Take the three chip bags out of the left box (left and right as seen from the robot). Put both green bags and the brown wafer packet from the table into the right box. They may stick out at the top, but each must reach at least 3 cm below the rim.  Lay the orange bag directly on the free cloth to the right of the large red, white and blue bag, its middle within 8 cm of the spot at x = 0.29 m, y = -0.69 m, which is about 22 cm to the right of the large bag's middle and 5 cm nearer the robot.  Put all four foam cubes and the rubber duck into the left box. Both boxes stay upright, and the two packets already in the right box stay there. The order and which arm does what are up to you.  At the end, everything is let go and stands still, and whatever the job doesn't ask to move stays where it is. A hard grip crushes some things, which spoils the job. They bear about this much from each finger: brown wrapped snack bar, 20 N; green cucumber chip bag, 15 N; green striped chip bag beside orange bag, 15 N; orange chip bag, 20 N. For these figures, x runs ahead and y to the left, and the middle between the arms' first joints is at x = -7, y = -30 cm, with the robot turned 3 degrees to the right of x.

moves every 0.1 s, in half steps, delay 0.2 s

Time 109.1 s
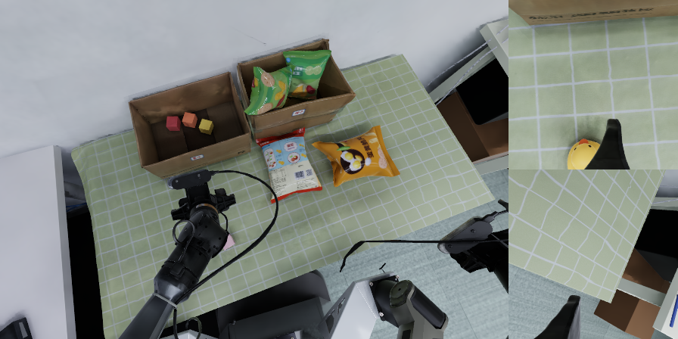C575 R619628257536571560543430557100 L469656273480589542596508528058

L524524438493484496505
L528526433493482496505
L530530423491480494500
L523524436493482496500
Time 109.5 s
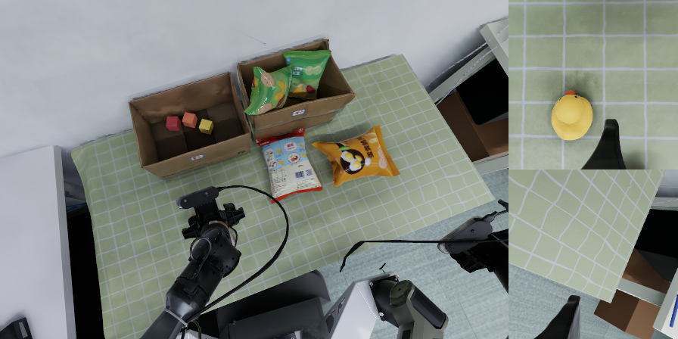C575 R619628257536571560543430557100 L475660263481591538593505536061

L519522445492484498500
L515518452494486498500
L512518454494488498500
L509516459494490498500
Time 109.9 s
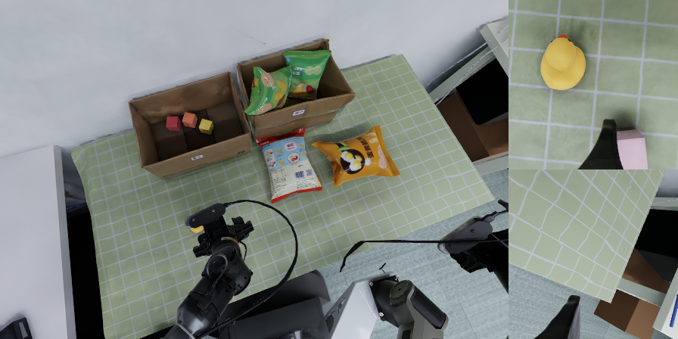C575 R619628257536571560543430557100 L480664254482592534590502543063

L507512465494492500500
L506510470496492501500
L505510474496494501500
L500510475495494503500
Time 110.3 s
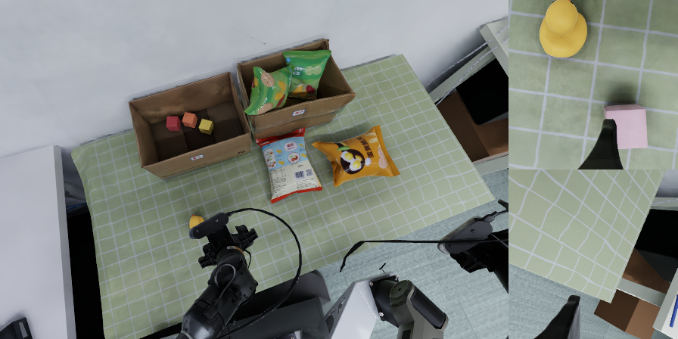C575 R619628257536571560543430557100 L483666249483593531588500547063

L500510475495494503500
L500510475495494503500
L497508479497496503500
L494506484
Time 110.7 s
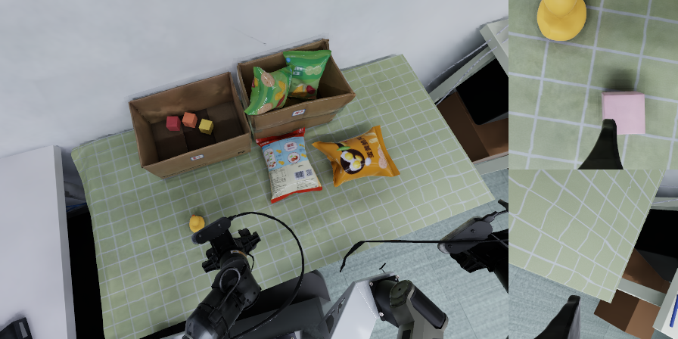C575 R619628257536571560543430557100 L485667246483594530587500549063

L493504488
L494502492
L494502492
L494502492
